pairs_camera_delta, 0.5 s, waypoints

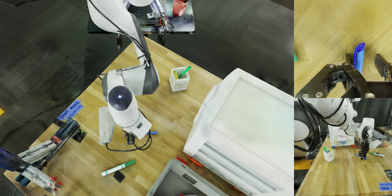R -64 149 924, 1 44 90, -11 -89 44, 40. Camera 906, 1 -46 -89

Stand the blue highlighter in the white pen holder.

position x=-1 y=+5 z=+1 rotation rx=-0.9 ry=-1.7 rz=+0.5 grip=-40
